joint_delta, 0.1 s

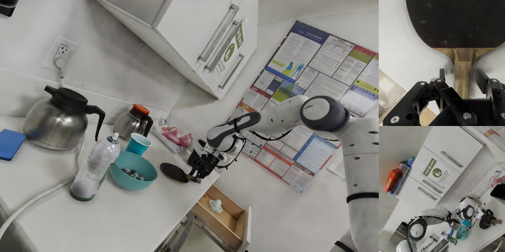R joints -1 36 -10 -109 10 144 88, 620 -116 20, 0 0 -100, 96 -27 0, 52. Camera 68 667 380, 70 -70 -14, -53 -65 54

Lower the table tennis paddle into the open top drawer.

R498515502512502503499492
